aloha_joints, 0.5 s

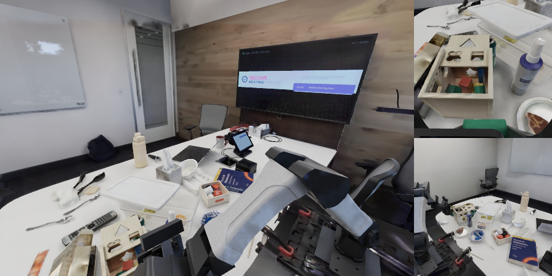R joints 59 139 94 -14 53 56, 367 388 155, 85 -15 -51, -20 -98 -5, 56. Camera 87 534 648, 62 -71 -34, -75 -66 3
[1.029, 2.428, 1.646, -0.239, 0.930, 0.972, 0.76]

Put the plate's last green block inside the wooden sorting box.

[1.036, 2.567, 2.058, -0.467, 0.958, 0.897, 0.21]
